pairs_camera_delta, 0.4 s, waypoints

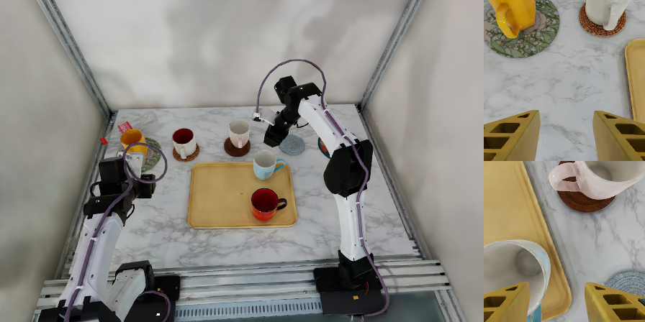R 95 -80 962, -39 44 81, 30 -77 56, 39. L -307 59 845, -2 -19 98, 100 -1 2, 36. Camera 897, 1 -57 -82

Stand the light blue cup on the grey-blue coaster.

R: grip=-1 | L: position x=-1 y=+12 z=+4 rotation rx=-2.4 ry=+0.0 rz=-0.1 grip=+1
